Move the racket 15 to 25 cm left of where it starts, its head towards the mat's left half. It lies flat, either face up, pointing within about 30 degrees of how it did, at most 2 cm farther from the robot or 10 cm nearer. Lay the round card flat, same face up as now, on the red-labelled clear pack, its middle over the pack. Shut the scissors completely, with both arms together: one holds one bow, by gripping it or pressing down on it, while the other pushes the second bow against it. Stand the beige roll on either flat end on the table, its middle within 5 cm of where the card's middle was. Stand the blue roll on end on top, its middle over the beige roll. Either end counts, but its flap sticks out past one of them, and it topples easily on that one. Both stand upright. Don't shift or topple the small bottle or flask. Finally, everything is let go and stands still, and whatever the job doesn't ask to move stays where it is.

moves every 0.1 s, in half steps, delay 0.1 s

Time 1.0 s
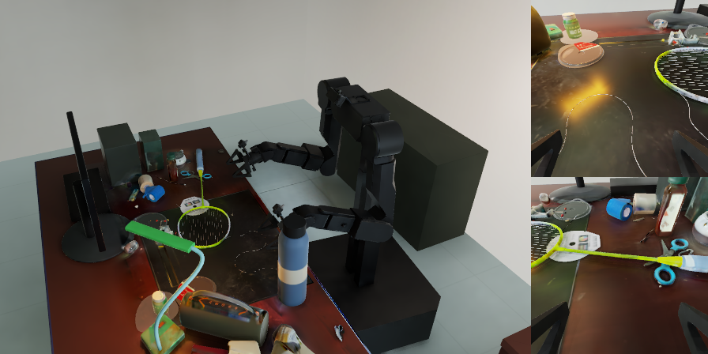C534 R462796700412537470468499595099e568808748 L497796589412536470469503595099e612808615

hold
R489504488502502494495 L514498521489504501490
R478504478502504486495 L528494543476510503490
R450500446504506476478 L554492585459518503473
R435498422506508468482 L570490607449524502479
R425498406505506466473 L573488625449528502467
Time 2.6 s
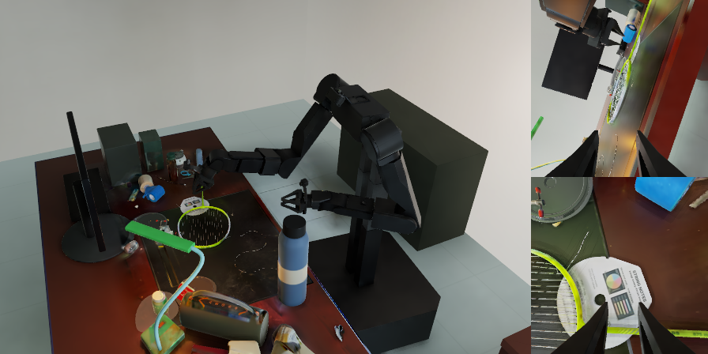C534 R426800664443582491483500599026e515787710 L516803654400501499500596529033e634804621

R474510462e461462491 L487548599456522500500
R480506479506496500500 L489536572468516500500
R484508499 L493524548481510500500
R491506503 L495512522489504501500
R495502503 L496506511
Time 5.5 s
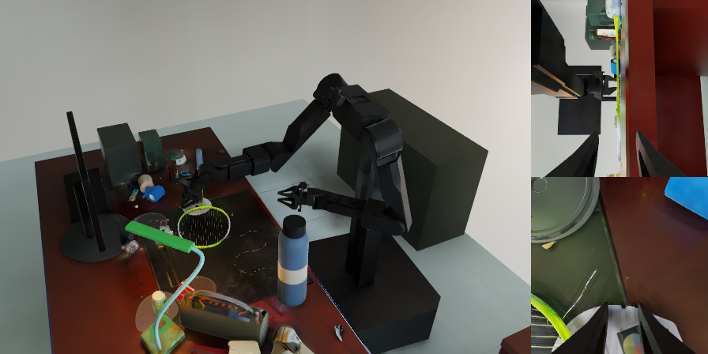C534 R417812658444582489483502599026e506778708 L513810672401500512500600500033e625807622

R552530534
R542530526
R533530521e517522531
R525530514504500495500e507512523
R520530511504498495500
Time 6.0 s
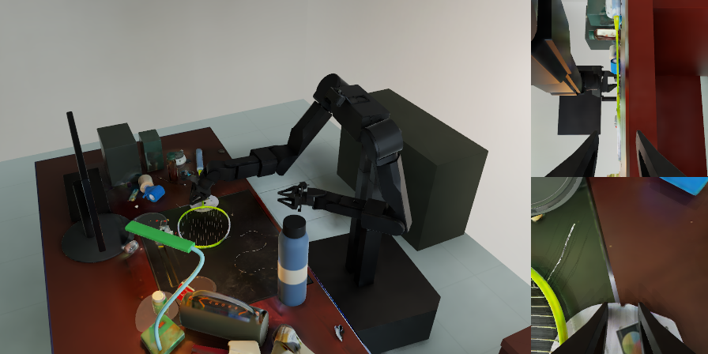C534 R423812663443581489484502599026e512785714 L513810672401500512500600500033e625807622

R517514506504498495500
R518498504504498495500
R515464505
R512434502
R524430510
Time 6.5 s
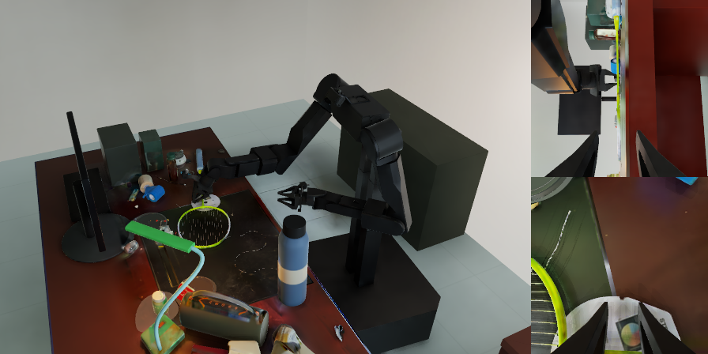C534 R427809665447585491483501599026e511785717 L513810672401500512500600500033e625807622

R541444515498500506500
R559472525
R577508529e543544548
R556536520e540536538
R527542509
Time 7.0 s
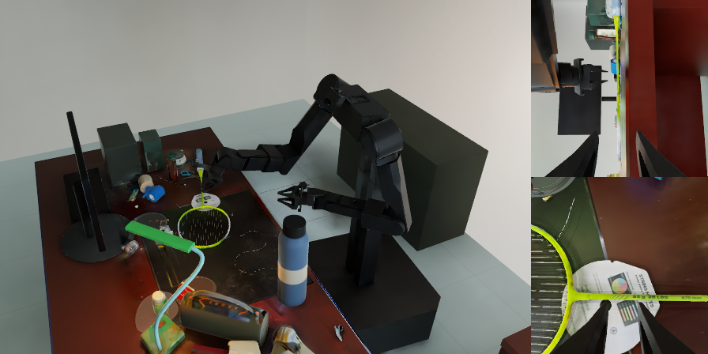C534 R437802671446583491484501599026e515790723 L513810672401500512500600500033e625807622

R514530496
R511516497
R509512497
R509512497
R510512495
R509512497
R509510497
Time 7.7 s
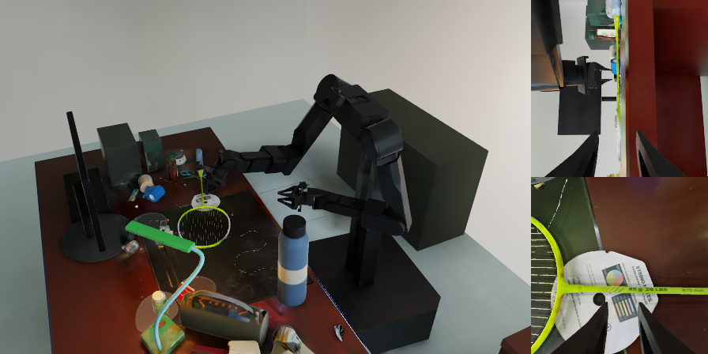C534 R439805672444583490484501599026e518792726 L513810672401500512500600500033e625807622

R506506496
R504500495
R501500496
R501500496
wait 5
R501510490
R500518481
R502534480
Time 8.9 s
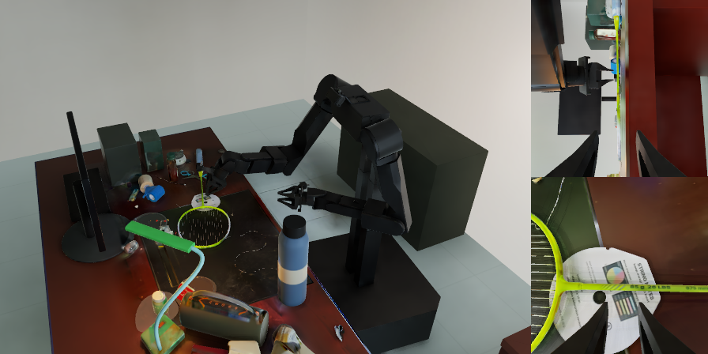C534 R439806671445583490484501599026e519793725 L513810672401500512500600500033e625807622

R502544486
R503550497
R504550501
R522532509501492496500
R544532519502486494500
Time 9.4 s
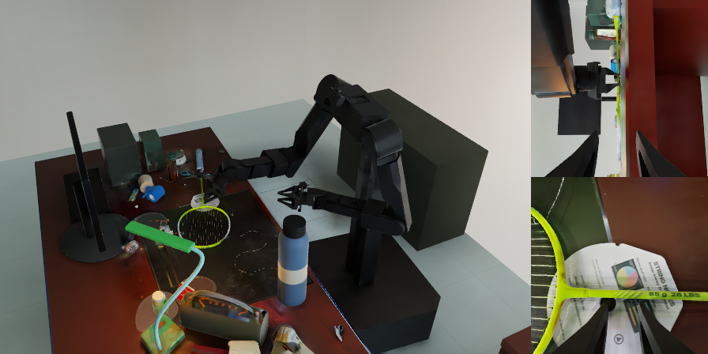C534 R439812667443581489482501598026e521794724 L513810672401500512500600500033e625807622

R577530540504478495500
R595532558506472496500e555530604
R605530566506470496500e559526616
R605530564508468494500
R607530558506468494500
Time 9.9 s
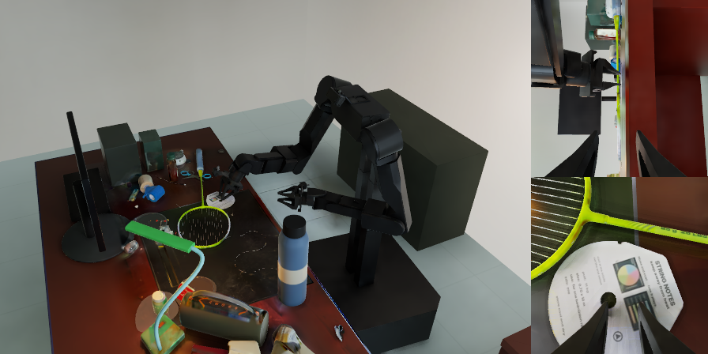C534 R456812672447581474459502591026e530799740 L513810672401500512500600500033e625807622

R607530558506468494500
R604530555508470494500
R596530554508472494500
R572530542506480494500
R549532537508488494500
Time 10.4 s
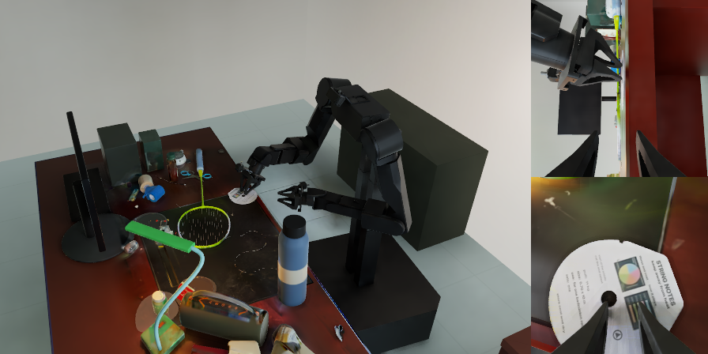C534 R478812680455580461436502577026e542799759 L513810672401500512500600500033e625807622

R528530524508496494500e505486535
R516530522509500492500e498488527
R513516519509498492500
R507500517509498492500
R505470516506500496500
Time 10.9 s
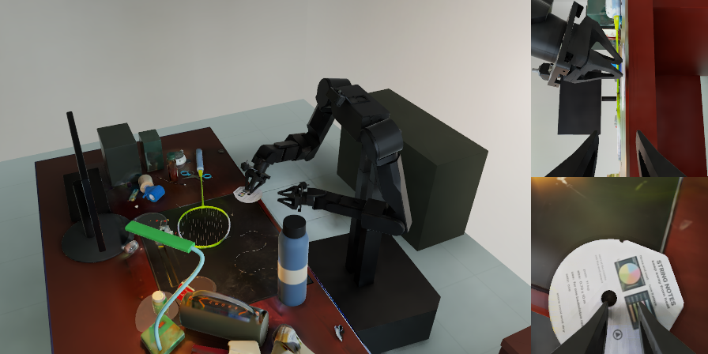C534 R483812683457581460433502575026e543797765 L513810672401500512500600500033e625807622

R498440512
R490434505e451472516
R482440503499500508500e445466520
R488470511504496508500
R494486506
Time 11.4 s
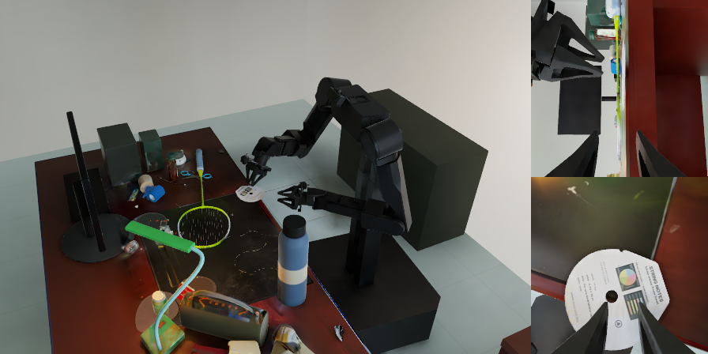C534 R484803684460584462434502575026e536794766 L513810672401500512500600500033e625807622

R494494506
R493494508
R493494508
R493494508
R494494506
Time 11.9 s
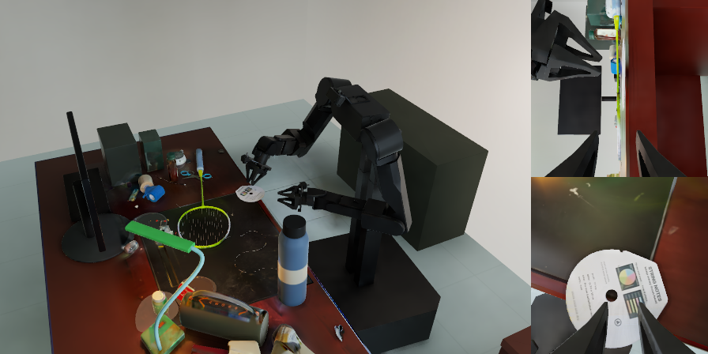C534 R484803684460583462433502574026e536793767 L513810672401500512500600500033e625807622

R495496503
R496496501
hold
hold
hold
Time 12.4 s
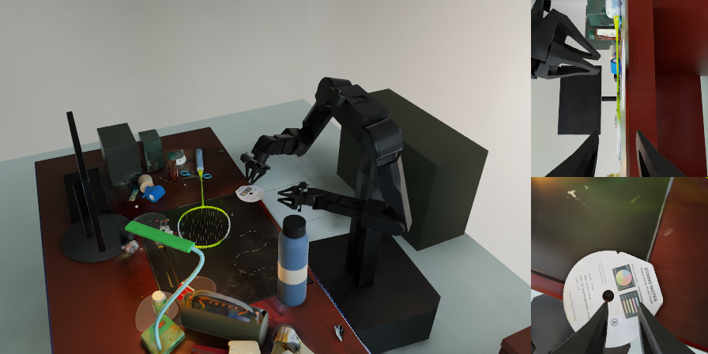C534 R483802684459583462433501574026e535792768 L513810672401500512500600500033e624807623

hold
R501500503503498499500 L487502506
R501498504503494499500 L474504515
R499494510504486499500 L450504526
R499492516504480499500e463448549 L434506535
R494488523506480500500e456436557 L432508535
R495490528512476502500 L437510532
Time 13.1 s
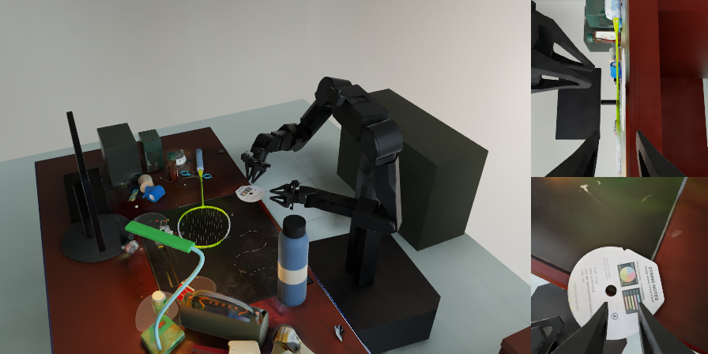C534 R484801686465584459425501566027e531787773 L503811677401500512500600500033e615809627

R501490517507476498505 L451512520
R501496517507478498505 L456510513e447502495
R494494523507480498505e468438540 L475506505501502498467e463500486
R494496523507480498500e466430539 L491504503498504499467
R490496530513480500500 L501504498500500500480
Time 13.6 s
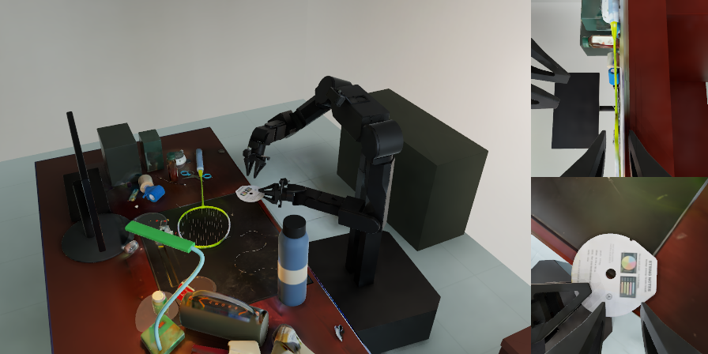C534 R485797690476586456412499547032e524774783 L493812681401501512500600499011e603810629

R495498522509480497500 L501502498
R496500520508478496500 L501484498
R494498525509480497500e478444522 L501462498e489500482
R489498526509482499505e476440522 L502426467502494501499e495498471
R491496527511478499505 L503406438502490501499
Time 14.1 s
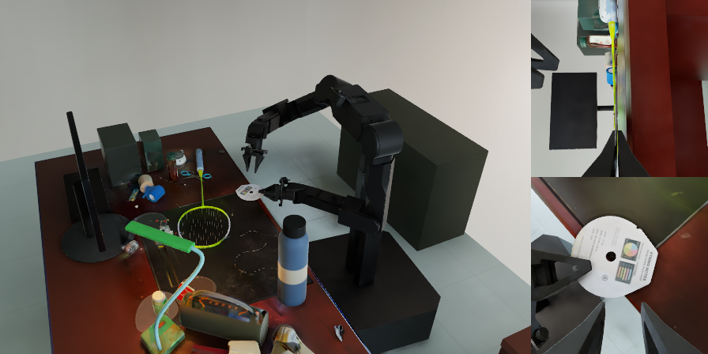C534 R485794695486589457404498527033e519762789 L493810681401504512504600498001e603810628

R493498523508480496500 L507402401504482499500
R493500521508482496500 L509408381505476497500
R492498525509482499500e484456510 L517424369503474497499
R492496525509480499500e482452509 L524436369504474495499e522496463
R491496527509480499505 L531456367504472493499e529494463
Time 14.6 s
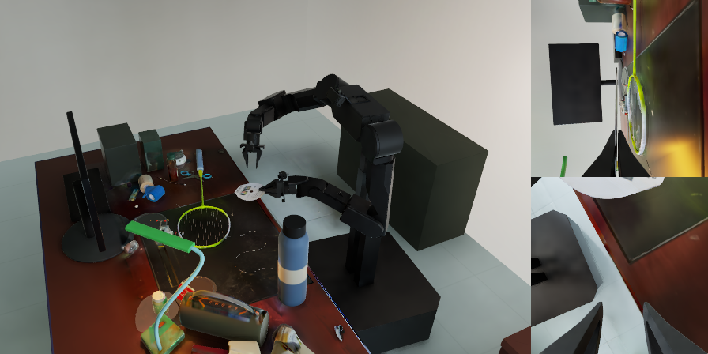C534 R486792699496591460400499506036e515752791 L495793657401511496511599500001e605809622

R493498521508482496505 L533460366504472495499
R499502508508484496500 L536470364505472491499
R501498496507486498500e477474488 L538476365505472491499
R514500469505488497500e468482477 L538474363502472492499
R521502454504490499500 L538476363503472490499
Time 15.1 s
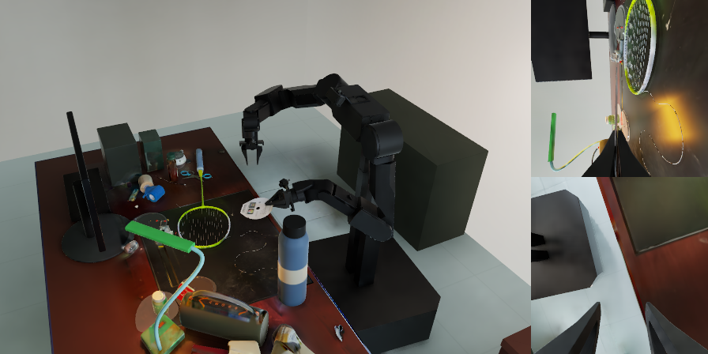C534 R486790701504594465400500490040e511746790 L501787625406522474521597507001e611808615

R538504428501492498500 L539474361503470490499
R551504401496492499500 L537470361502470494499e500492466
R547502406496490501500e452512434 L529466373501474496499e491492461
R540502423498492499500e456496442 L529474377498474493499
R524500453501494503500 L519476416501482498500
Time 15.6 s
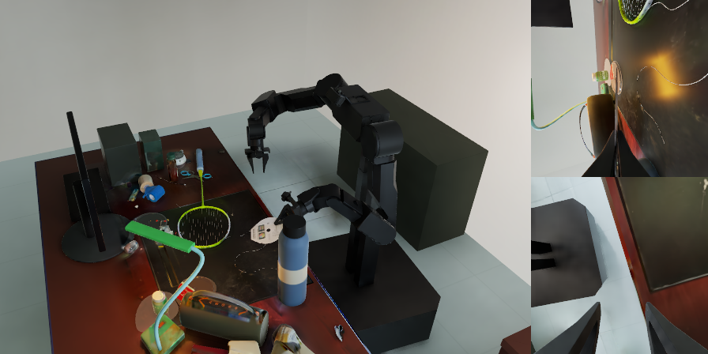C534 R494791685506594466401502488040e503748780 L510785594417534455530594516001e612807610

R521502463 L513482447500488500500
R516504478e485494480 L508490475
R509504486e487490487 L503490490
R504502493 L503494497
R502502494 L501492498
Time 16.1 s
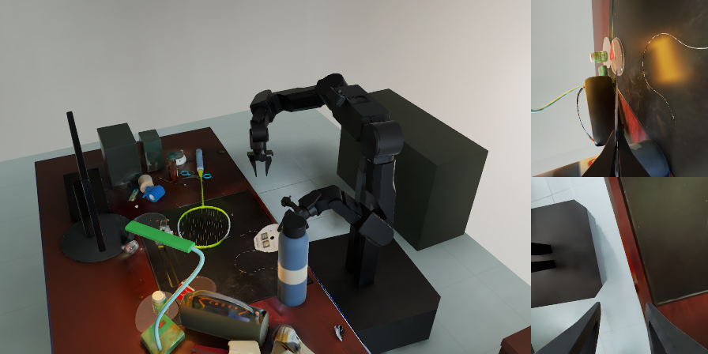C534 R496790681506594466401501487040e499746775 L512783585422536449530593519001e610806608

R504502495 L503494499
R502502494 L503492499
R504502495 L503494497
R504502495 L501496498
R504502495
R501502496
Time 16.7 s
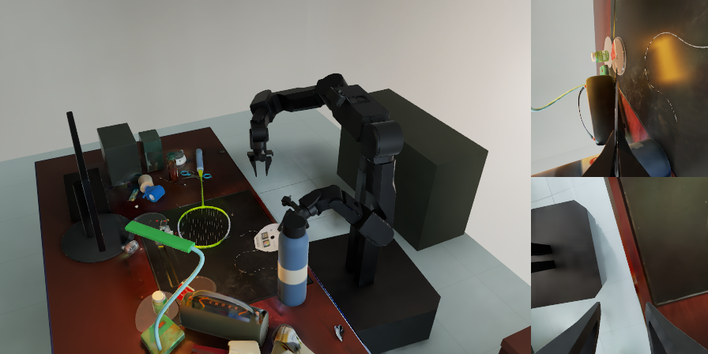C534 R497790680506594466401501486040e499746775 L512783584421535449530594519001e610806608

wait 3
B505497500
B509494500
B513492500
B516489500
B517488500
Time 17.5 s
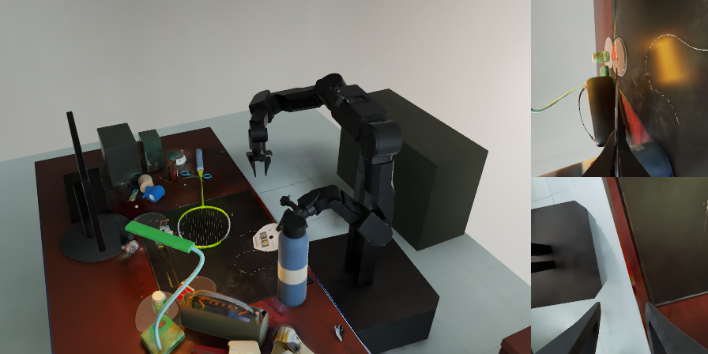C534 R495790680506594466401501486040e497746775 L510782585421535449529594519001e609806608

B517487500
B517487500
B517487500
B517488500
B517488500
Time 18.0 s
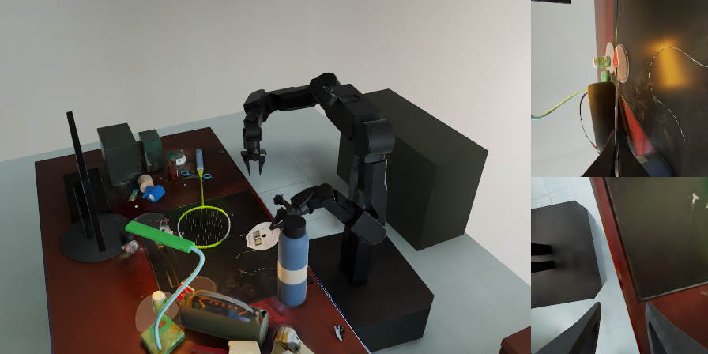C534 R489790682506594466401501486040e491746777 L504782586421535449529594519001e603806610

B517488500
B517488500
B517487500
B517487500
B517487500
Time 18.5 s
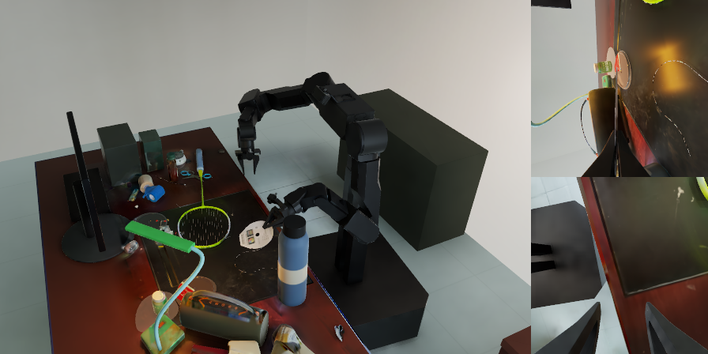C534 R483790683506594466401501486040e485746778 L499782588421535449529594519001e597806611

B517487500
B517488500
B517488500
B517488500
B517488500
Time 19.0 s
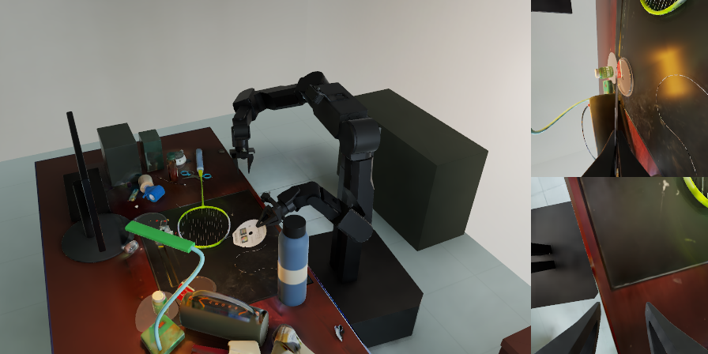C534 R477790685506594466401501486040e479746780 L493782590421535449529594519001e591806613

B517487500
B517487500
B516487500
B517487500
B517488500
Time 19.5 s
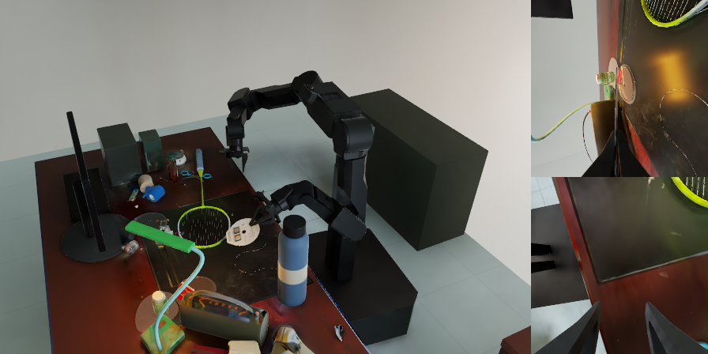C534 R471790687506594466401501486040e473746782 L487782591421535449529594519001e585806615

B517488500
B517488500
B517487500
B517487500
B517487500
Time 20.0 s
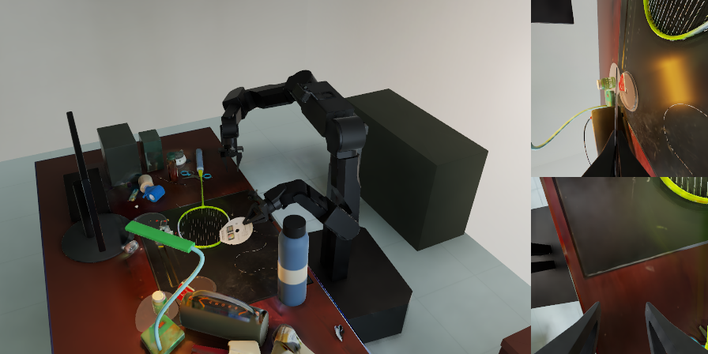C534 R465790689506594466401501486040e467746784 L481782593421535449529594519001e579806617

B517487500
B517488500
B516488500
B516488500
B516488500
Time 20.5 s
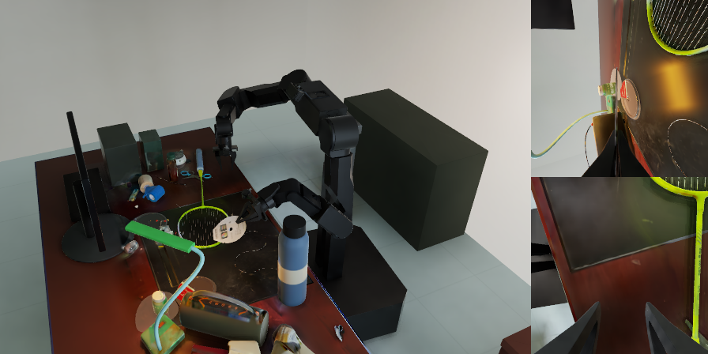C534 R460790690506594466401501486040e462746785 L475782595421535449529594519001e573806618

B517488500
B517487500
B517487500
B517487500
B517487500
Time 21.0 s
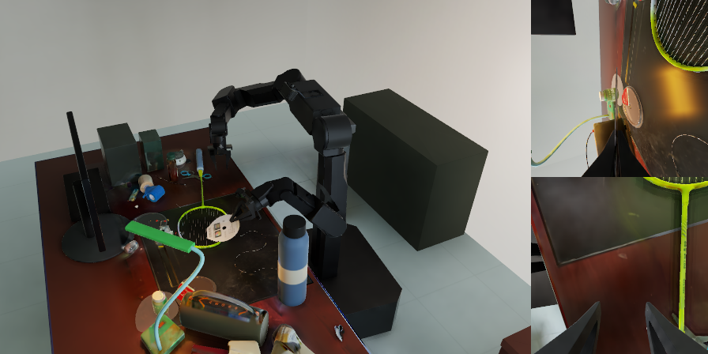C534 R454790692506594466401501486040e456746787 L469782597421535449529594519001e567806620

B517488500
B517488500
B517488500
B517488500
B517487500
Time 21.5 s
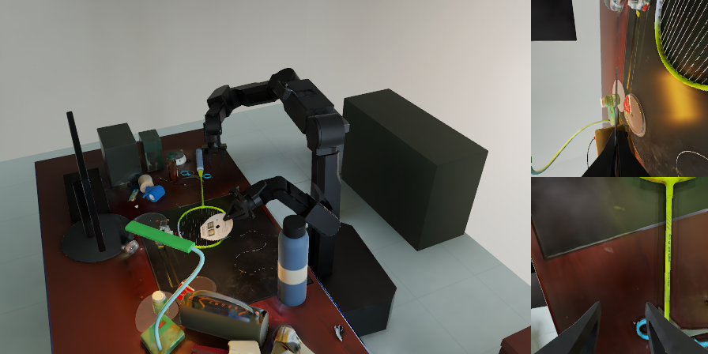C534 R448790694506594466401501486040e450746789 L463782598421535449529594519001e561806622

B517487500
B517487500
B517487500
B517488500
B517488500
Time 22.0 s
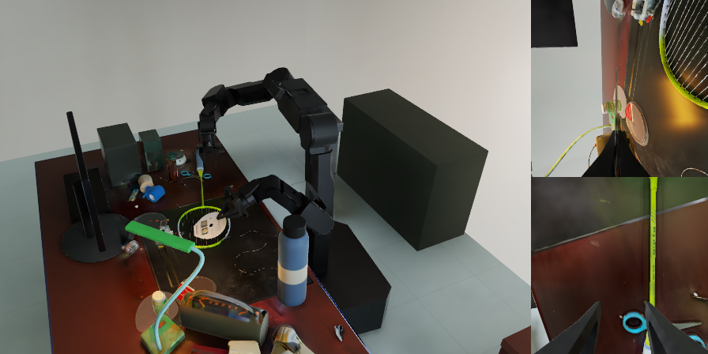C534 R442790696506594466401501486040e444746791 L457782600421535449529594519001e555806624

B517488500
B516488500
B516487500
B516487500
B517487500
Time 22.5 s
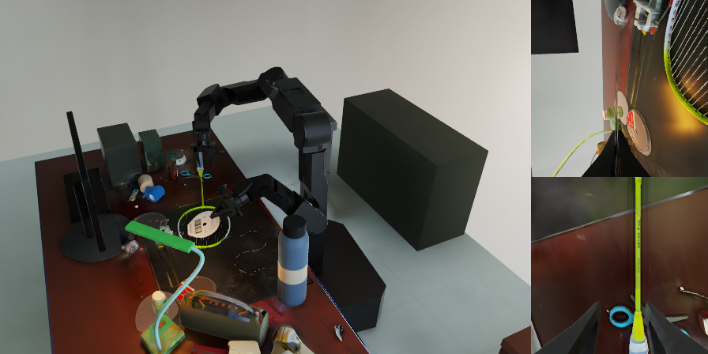C534 R436790697506594466401501486040e438746792 L451782602421535449529594519001e550806625

B513490500
B509493500
B505496500
hold
hold
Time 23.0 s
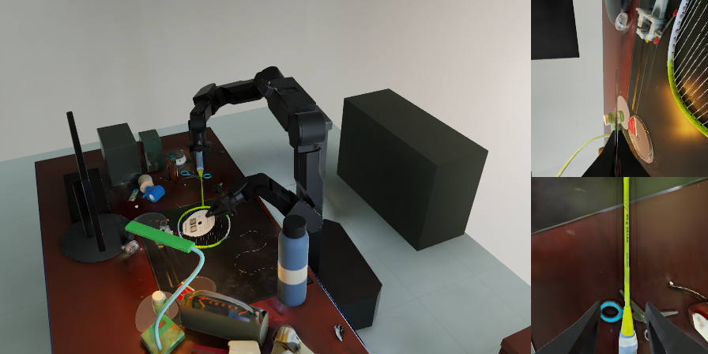C534 R432790699506594466401501486040e434746794 L447782603421535449529594519001e546806626

hold
R501510496 L502506475
R500518494 L503512453
R501526492 L508526406
R503534490e490494486 L509538381
R504534493e488492486 L516548360498494493499
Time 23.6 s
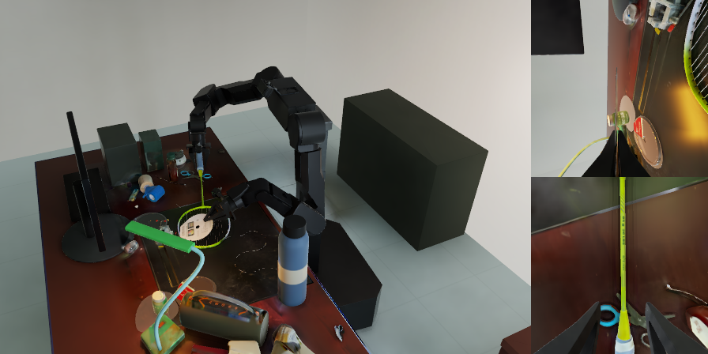C534 R432793697505593465401500486040e434746793 L447782593419532451527595518001e549803620

R497528497 L515552362500496494499e546458429
R492520491 L514558374501496492499e538460436
R495524488 L517560377501494490499
R499528489 L514564399502494492499
R502532492503502497500 L514564412502494494499
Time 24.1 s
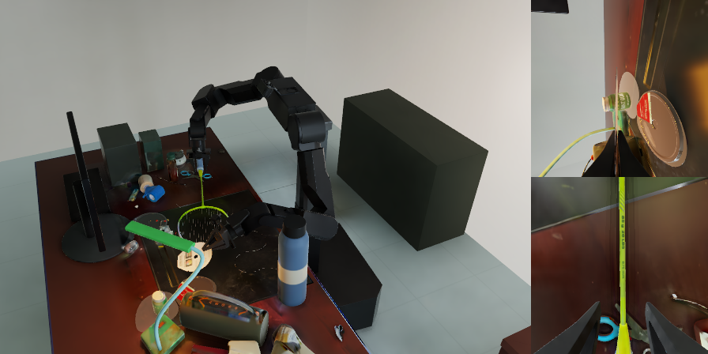C534 R431798695505594465401500486040e432746791 L448789564419532450527595517001e557795605

R504534495e494506485 L513564435502496492499
R504534493e494506485 L515562448501496492499
R501532496 L510546470504496489514
R496526492 L509538486511498480511
R499530496 L502516492513500481524
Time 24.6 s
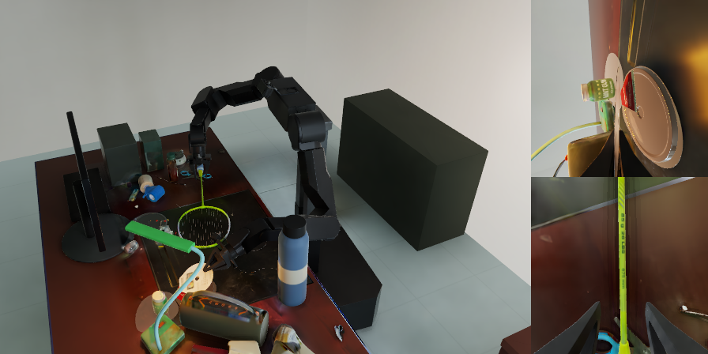C534 R431804694505594466401501487040e432748788 L450801553422538450532592521007e558792601

R505536497 L495496490510500482516
R506540500 L494494492511498480526
R506538500 L495496496513498481518
R504526501503500499460 L503494503508500488517
R504516501503500499460 L515494507505500491508e503492490
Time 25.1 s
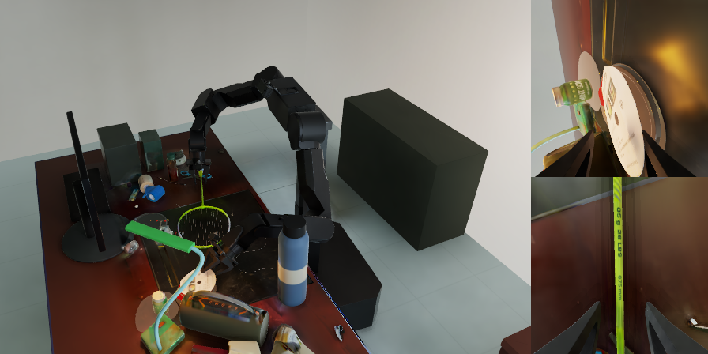C534 R431810694505594466401500487033e432751787 L450802552431557455548582531043e553790596

R503508499501500498474 L531494521504502495505
R504508499501500498494 L543484524
R503508499501500498495 L533452534497518503500
R503508499501500498495 L510414539495532509500
R504496499 L503390528490534511500
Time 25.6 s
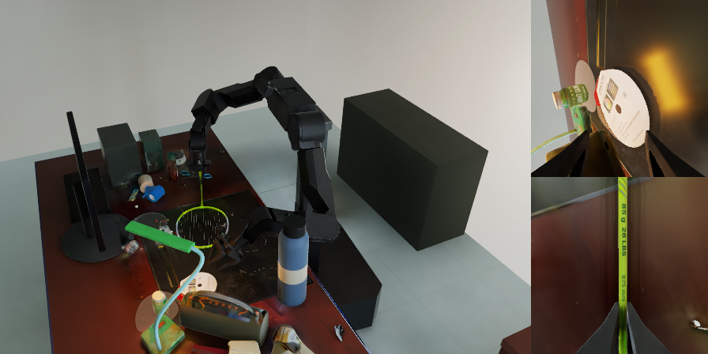C534 R431811694505594466401500487006e432751787 L456797559428560464552580529049e558787595

R504486501 L500392527490534511500
R502464501 L501430521494524506500
R500444500 L503456509495514503500
R495444496 L502484507499506502500e508484488
R491450495496498505495 L501496503
